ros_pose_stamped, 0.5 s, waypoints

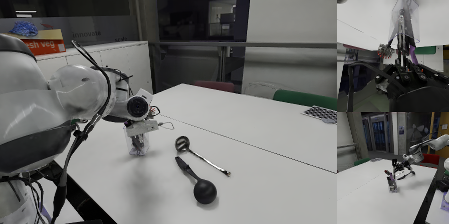R 558 92 250, 49 75 -43, -85 51 -7, 28. Camera 36 -657 643, 65 64 -41, 68 -73 -6
pose: {position: {x: 0.5585, y: 0.0918, z: 0.2501}, orientation: {x: -0.433, y: 0.727, z: 0.234, w: 0.478}}
gripper: {position: 0.0278}

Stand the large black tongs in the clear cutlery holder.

pose: {position: {x: 0.5658, y: 0.0916, z: 0.2270}, orientation: {x: -0.436, y: 0.722, z: 0.234, w: 0.483}}
gripper: {position: 0.0004}
